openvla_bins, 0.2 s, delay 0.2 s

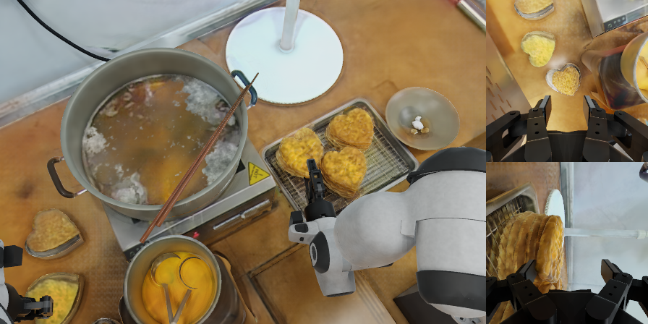R 177 23 1134, -13 -84 52, -3 -52 -85, 80. L -361 256 717, 0 40 92, 99 -12 5, 40. Camera 1182, 0 -40 -92

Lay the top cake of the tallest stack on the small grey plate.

128 129 127 128 128 129 240 128 128 128 128 128 128 119
